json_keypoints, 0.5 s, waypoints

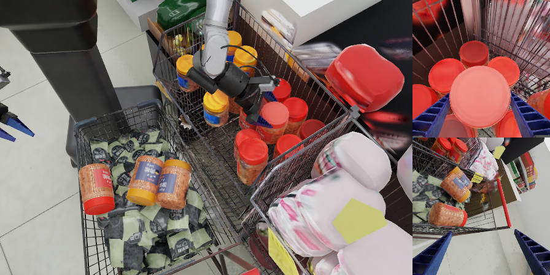R 317 -52 357, 45 83 -33, 57 1 82, 103. L 203 647 183, 32 75 -57, 92 -39 0, 89. Camera 781 389 1142, -47 3 -88, 8 100 -1
{"right": {"points": [263.7, -151.9, 396.3, 282.1, -52.9, 306.6, 352.8, -51.3, 407.5]}, "left": {"points": [164.2, 556.5, 251.3, 253.0, 625.6, 182.7, 152.7, 668.2, 182.4]}}

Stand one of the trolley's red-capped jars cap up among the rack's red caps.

{"right": {"points": [264.0, -151.4, 397.7, 282.4, -52.8, 307.4, 352.9, -50.5, 408.7]}, "left": {"points": [165.6, 557.3, 201.1, 235.4, 635.4, 133.3, 172.6, 661.5, 133.0]}}
